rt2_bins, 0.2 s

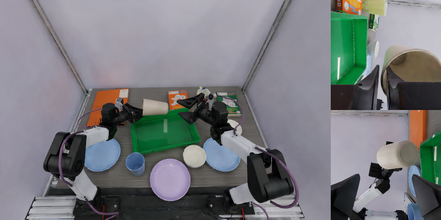R 382 -89 259, 69 72 -8, 0 -11 -99, 87. L 416 97 183, 64 -75 -18, 12 -13 98, 7. Camera -126 -23 882, 62 1 -78, 0 -100 -2

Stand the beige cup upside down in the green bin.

0 130 129 127 134 128 128 0 125 123 132 119 124 126 255
